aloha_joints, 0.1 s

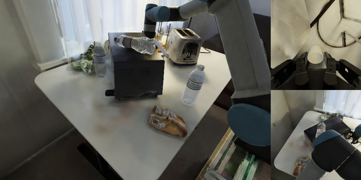R joints -205 -44 70 -101 -83 24, 695 -149 41, -18 22 -96, -77 -64 0, 42. Camera 138 570 476, 52 -59 -62, -72 -69 6
[-3.585, -0.768, 1.220, -1.765, -1.452, 0.415, 0.50]

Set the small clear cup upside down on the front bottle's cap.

[-3.585, -0.768, 1.220, -1.765, -1.452, 0.416, 0.44]
